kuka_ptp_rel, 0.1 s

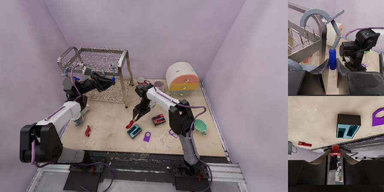R joints 38 125 109 -73 -20 79, 274 29 109, -21 28 -94, -66 -74 -8, 22. L joints 3 83 56 47 62 -27, 382 165 346, 49 -86 15, -87 -46 16, 15. Camera -91 -47 801, 63 4 -78, 4 -100 -1

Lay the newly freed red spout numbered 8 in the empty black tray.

R: PTP_REL {A1 -0.06, A2 0.08, A3 -0.62, A4 0.59, A5 -0.01, A6 -0.12}
R: GRIP(11.1)
L: PTP_REL {A1 0.12, A2 -0.04, A3 0.02, A4 -0.16, A5 0.13, A6 0.15}
L: GRIP(0.0)
